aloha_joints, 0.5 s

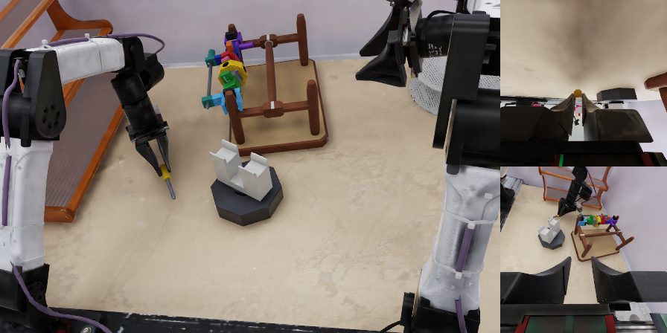R joints -12 107 97 -80 -78 -106, 383 -221 252, 20 96 -20, 96 -14 25, 42. L joints -10 135 109 -80 14 -37, 345 180 39, -32 -20 -93, 49 -87 2, 14. Camera -250 -196 701, 65 21 -73, 14 -98 -16
[-0.175, 2.353, 1.901, -1.390, 0.252, -0.647, 0.16, -0.217, 1.866, 1.687, -1.402, -1.369, -1.843, 0.47]

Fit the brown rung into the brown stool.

[-0.174, 2.398, 1.869, -1.403, 0.275, -0.637, 0.00, -0.217, 1.866, 1.687, -1.402, -1.369, -1.843, 0.48]
